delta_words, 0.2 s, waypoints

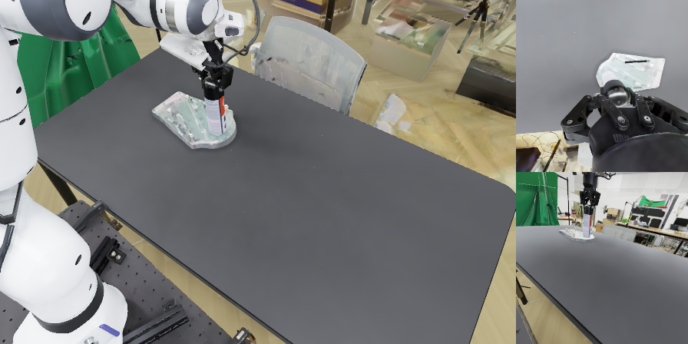R -125 652 824, -1 100 -1, -76 0 65, 53. Camera 828, 0 77 63, 100 0 0

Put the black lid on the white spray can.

R close 33
